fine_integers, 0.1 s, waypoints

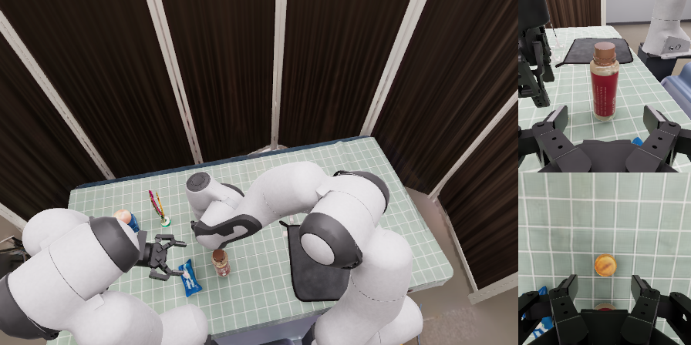R 379 139 105, 0 -1 -100, 15 -99 1, 62. L 273 239 142, -4 -91 -42, -100 4 0, 85. Camera -109 8 1160, 57 -4 -82, -8 -100 -1
37906,13918,10488,31199,2315,-16,6156,27277,23859,14198,14843,-15468,9498,8479

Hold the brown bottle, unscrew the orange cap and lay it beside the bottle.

37650,13486,14868,31339,2361,-16,6232,27257,23862,14192,14834,-15560,9398,8493
